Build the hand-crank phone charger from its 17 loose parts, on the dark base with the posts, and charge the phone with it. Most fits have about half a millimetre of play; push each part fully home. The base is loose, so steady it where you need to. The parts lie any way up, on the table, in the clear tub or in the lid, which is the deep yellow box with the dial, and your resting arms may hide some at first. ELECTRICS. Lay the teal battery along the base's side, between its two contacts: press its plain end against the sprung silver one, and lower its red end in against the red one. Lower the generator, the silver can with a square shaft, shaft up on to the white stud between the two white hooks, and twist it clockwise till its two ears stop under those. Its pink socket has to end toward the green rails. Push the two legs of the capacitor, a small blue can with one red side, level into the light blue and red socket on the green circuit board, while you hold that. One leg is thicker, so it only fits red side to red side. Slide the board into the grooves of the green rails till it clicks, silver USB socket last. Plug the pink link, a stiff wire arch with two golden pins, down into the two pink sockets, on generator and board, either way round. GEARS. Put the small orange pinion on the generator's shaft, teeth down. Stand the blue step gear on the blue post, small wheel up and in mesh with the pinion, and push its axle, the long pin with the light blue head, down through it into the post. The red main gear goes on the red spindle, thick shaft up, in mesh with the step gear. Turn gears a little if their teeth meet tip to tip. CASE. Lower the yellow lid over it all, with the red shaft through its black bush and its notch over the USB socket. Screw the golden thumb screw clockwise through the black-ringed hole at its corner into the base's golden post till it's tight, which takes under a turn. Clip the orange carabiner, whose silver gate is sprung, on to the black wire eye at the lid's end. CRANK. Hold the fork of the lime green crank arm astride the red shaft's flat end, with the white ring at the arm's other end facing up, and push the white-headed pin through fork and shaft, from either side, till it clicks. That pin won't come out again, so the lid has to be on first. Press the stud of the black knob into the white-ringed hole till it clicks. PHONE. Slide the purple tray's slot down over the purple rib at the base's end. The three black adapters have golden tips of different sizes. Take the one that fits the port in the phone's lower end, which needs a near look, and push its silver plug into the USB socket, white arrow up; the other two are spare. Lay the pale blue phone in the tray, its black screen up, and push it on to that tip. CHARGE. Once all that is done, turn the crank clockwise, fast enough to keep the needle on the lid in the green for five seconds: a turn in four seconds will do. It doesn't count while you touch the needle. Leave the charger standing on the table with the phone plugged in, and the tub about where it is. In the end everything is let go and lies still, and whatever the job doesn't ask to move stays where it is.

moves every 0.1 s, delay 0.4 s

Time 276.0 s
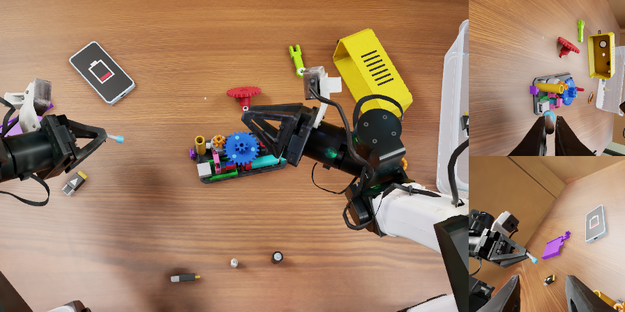C572 R507678324408502539526578558031 L455691321571556543556418513005

R480500498490498502500 L521479502488499486496
R488495504496500502500 L519480502489499487496
R493494508498502502500 L519482500489500489496
R494494508499502502500 L520482500489501489496
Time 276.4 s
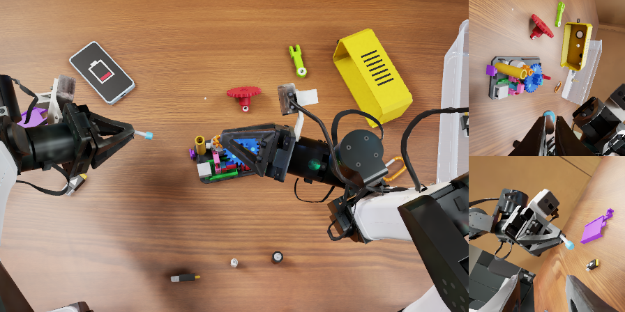C572 R498678314403494524506588548031 L467686320581547534539413530005

R494494508 L513484502493500492496
R494493507 L511486501493500493496
R496495506 L510488500494501494496
R498497503 L510488500494501494496
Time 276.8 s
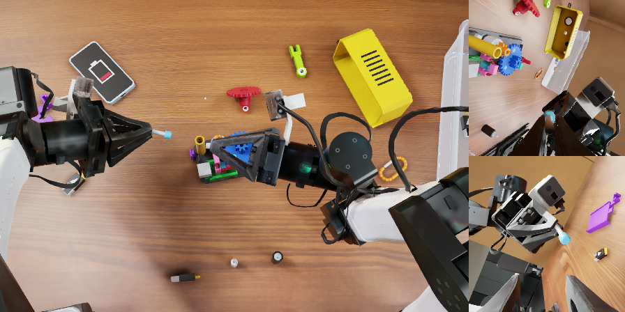C572 R495679313402495521504591542031 L474682319587541528528413542005

R499499502 L509489500495501495496
L509490500495501495496
L509490500495501495496
L509491500495501495496
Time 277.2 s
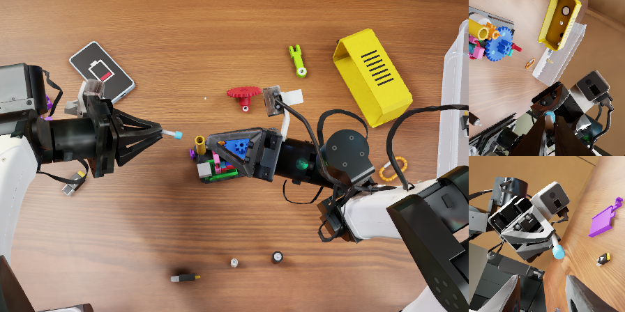C572 R494678314403493522503591542031 L478680318589538524522416549005

L506492501497501496496
L504493502498501497496
L502494503
L502494503
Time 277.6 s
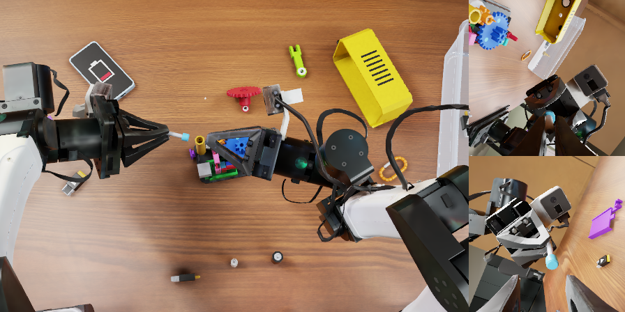C572 R494678315403493523504591542031 L480679316591536521519418554005

L501493504
L501493504
L501495503
L501497501
